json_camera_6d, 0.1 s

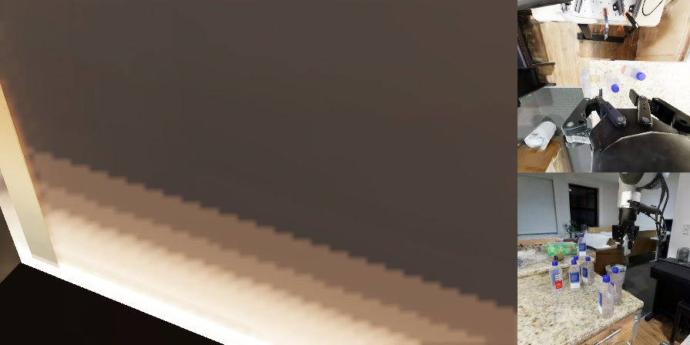R 136 -199 1082, -2 77 64, -40 58 -71, 64. Camera 849, 0 -75 -66
{"arm": {"position": [0.136, -0.199, 1.082], "rotation": [0.917, 0.268, -0.297, -0.400, 0.584, -0.707], "gripper": 0.064}}

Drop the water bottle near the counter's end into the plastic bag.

{"arm": {"position": [0.114, -0.176, 1.098], "rotation": [0.910, 0.272, -0.312, -0.414, 0.606, -0.679], "gripper": 0.065}}
